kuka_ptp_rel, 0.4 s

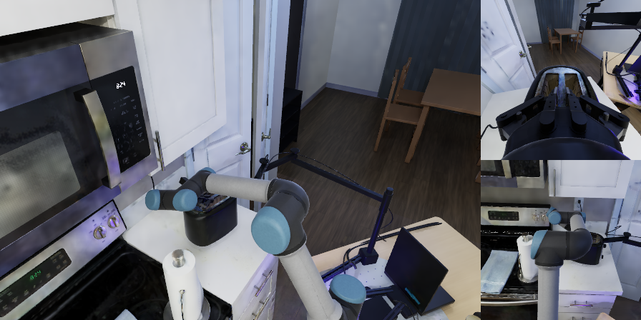R joints -232 -58 73 -81 -147 118, 547 338 210, 34 -79 -50, -92 -40 0, 16. Camera -483 565 1121, 78 -28 -56, -34 -94 0

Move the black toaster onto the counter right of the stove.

PTP_REL {A1 0.74, A2 0.12, A3 1.22, A4 -0.05, A5 0.57, A6 2.10}
GRIP(0.0)
